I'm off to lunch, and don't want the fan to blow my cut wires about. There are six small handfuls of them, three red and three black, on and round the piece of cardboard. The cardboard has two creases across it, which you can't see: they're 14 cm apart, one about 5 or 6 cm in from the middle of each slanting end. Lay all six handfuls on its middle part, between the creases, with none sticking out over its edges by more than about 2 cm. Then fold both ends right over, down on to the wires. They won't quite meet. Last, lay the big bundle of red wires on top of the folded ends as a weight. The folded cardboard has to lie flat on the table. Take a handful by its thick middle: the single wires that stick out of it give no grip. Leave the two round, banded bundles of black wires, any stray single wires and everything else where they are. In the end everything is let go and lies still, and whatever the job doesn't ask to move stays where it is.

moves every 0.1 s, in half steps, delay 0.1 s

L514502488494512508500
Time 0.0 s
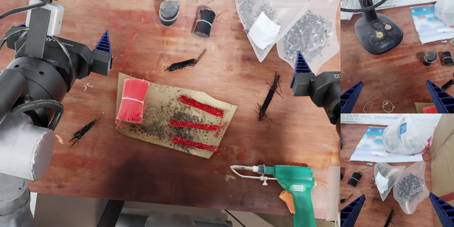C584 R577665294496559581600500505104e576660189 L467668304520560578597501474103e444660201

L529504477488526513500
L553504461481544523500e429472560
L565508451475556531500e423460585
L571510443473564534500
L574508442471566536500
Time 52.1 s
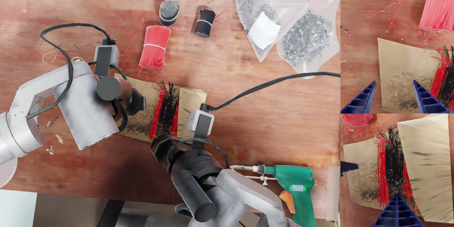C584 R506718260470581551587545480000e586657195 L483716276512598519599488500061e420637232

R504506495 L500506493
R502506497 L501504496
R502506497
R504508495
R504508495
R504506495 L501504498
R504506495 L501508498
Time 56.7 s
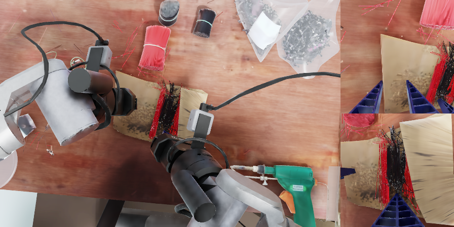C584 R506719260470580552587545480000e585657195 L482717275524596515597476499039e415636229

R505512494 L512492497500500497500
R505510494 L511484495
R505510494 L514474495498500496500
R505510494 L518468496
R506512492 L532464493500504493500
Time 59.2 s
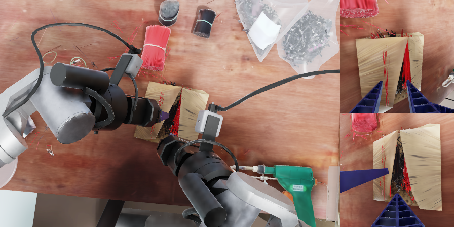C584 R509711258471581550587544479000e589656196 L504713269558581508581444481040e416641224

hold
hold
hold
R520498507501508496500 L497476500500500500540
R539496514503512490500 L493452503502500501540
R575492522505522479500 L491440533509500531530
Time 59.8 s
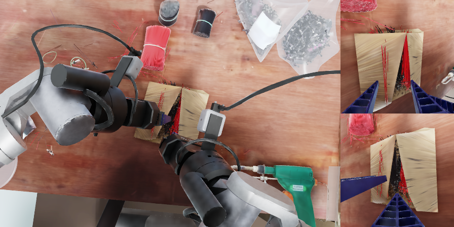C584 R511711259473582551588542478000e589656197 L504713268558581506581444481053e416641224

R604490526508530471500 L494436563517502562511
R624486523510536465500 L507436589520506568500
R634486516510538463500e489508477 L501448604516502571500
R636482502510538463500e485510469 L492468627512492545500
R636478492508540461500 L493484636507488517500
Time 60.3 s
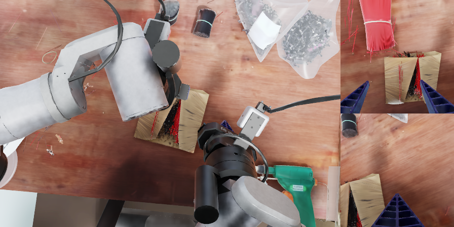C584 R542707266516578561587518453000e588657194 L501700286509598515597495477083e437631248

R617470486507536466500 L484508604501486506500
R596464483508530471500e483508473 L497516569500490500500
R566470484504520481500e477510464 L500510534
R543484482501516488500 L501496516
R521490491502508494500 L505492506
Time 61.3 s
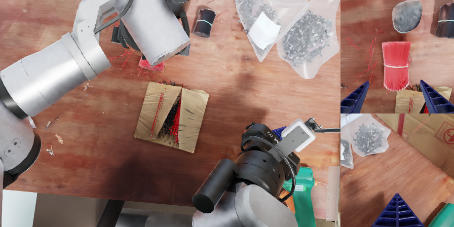C584 R569699262553564555572500431000e583659187 L499702304502599517599501484083e449626254

L500498503
hold
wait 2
L503516507
L505532511500502500500
L503558507
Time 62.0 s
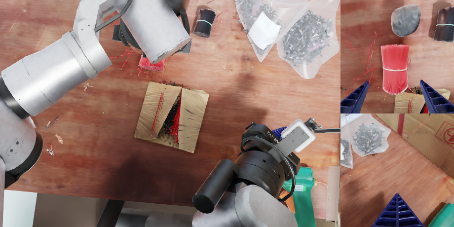C584 R569699262553564555572500431000e583659187 L500703305503598517599500484083e450627254

L497578500
L493572493
L492554494
L495528496
L495514494
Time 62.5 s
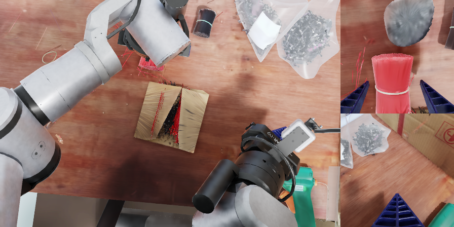C584 R569699262553564555572500431000e583659187 L501717306504598517599499484083e455630252

L496506495
L498506496
L498506496
L498504496
L497502498
hold
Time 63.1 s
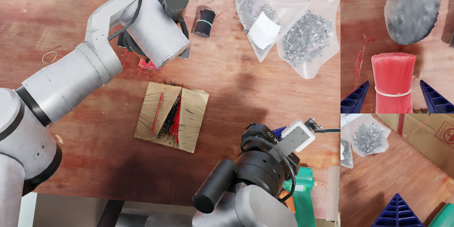C584 R569699262553564555572500431000e583659187 L500718306503598517599500484083e455631252

hold
L498502499500500500460
L500500500500500500460
L500500500500500500460
L500500500500500500460
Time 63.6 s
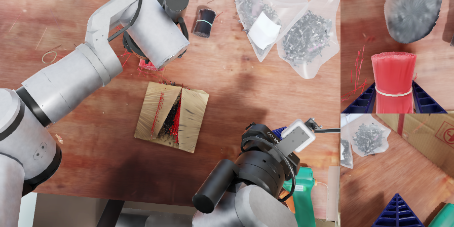C584 R569699262553564555572500431000e583659187 L500718306503599517599500484054e455631252

L500500500500500500460
L500500500500500500460
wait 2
L500480500
L500460500
L506430492501514498490
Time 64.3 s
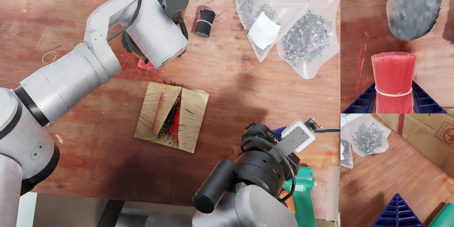C584 R569699262553564555572500431000e583659187 L499716305502599517599501483053e453630252

L513412482502528497490
L522436466502550497490
L528468451502568497490
L523490440498574499490
L519498440500574500490
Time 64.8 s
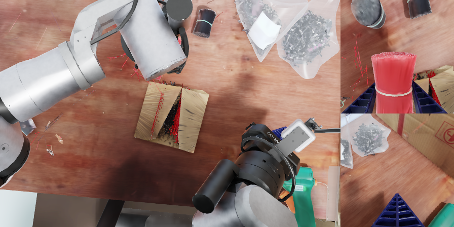C584 R569699262553564555572500431000e583659187 L503703297510598515583500445053e445627253

L522500442501572498490e483512490
L522500439500572500490e488512489
L522498439498572499490
L522496442500572497490
L519502442500572500490
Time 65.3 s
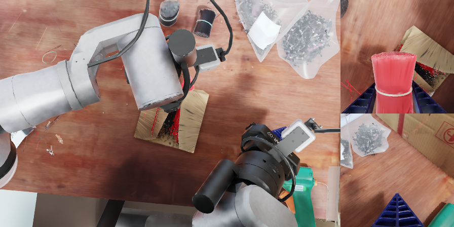C584 R569699262553564555572500431000e583659187 L507703281517598505529500404053e441628251

L522502442500574500490
L518530451501560498490
L517558460501548498490
L506558475499524502490
L503544492e512526484
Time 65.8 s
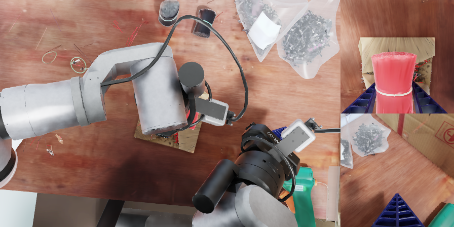C584 R569699262553564555572500431000e583659187 L511710269517598496476500403053e441629251

L500522503e505518489
L503506500
hold
hold
hold
hold
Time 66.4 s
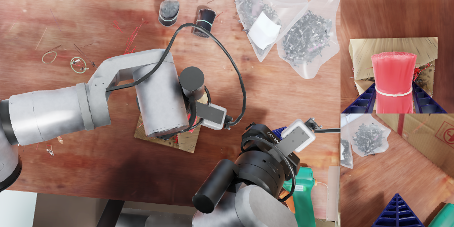C584 R569699262553564555572500431000e583659187 L511715268516599496475500403053e443632249

hold
R500500500500500500540 L502498501501500498527
R500500500500500500540 L502498501500500500527
R500500500500500500540 L502498501500500500523
R500500500500500500540 L500498503500500500505
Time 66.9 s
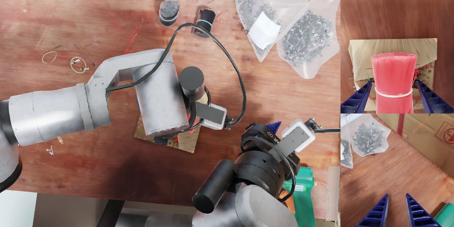C584 R569699262553564555572500431037e583659187 L512715268517599495475500403077e443633249

R500500500500500500537
R500500500500500500522
R500500500500500500507
hold
hold
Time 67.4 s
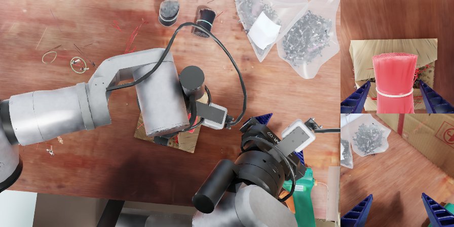C584 R569699262553564555572500431080e583659186 L512715268517598495475500403079e443632249

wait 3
L500480500
L500458500
Re480506473 L498424499
Re473508466 L496404495
R501502496 L491416489
R503498500 L485438479
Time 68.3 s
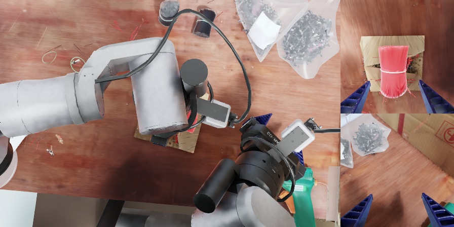C584 R569699262553565555572500431080e580660183 L510699268516599495475499403079e440627252

L489470485
Re481504479 L498490496
Re481504479
hold
hold
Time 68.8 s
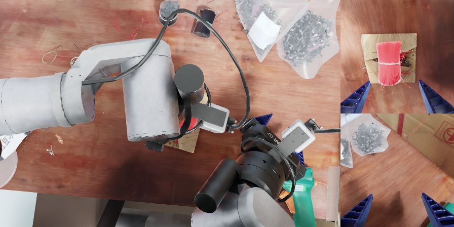C584 R569699262553564555572500431080e578660181 L509693266517599495475500403079e437624253

hold
hold
hold
hold
hold
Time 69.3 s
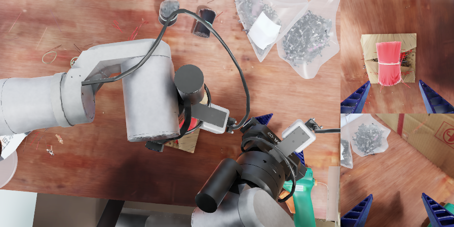C584 R570699262553564555572500431080e578660181 L509693265517598495475500403079e437624253

hold
hold
hold
hold
hold
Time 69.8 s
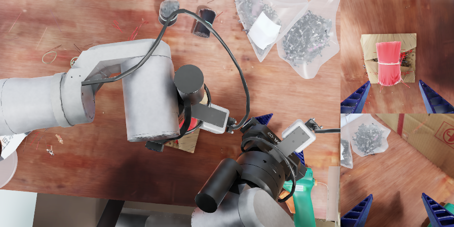C584 R570699262553564555572500431080e578660181 L509693265517598495475500403079e437624253

hold
hold
hold
hold
hold
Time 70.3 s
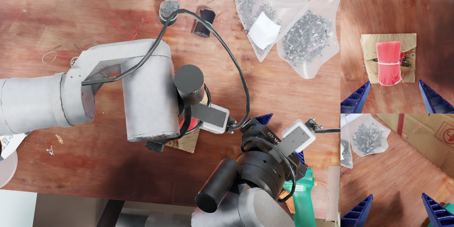C584 R570699262553564555572500431080e578660181 L509693265517598495475500403079e437624253

done
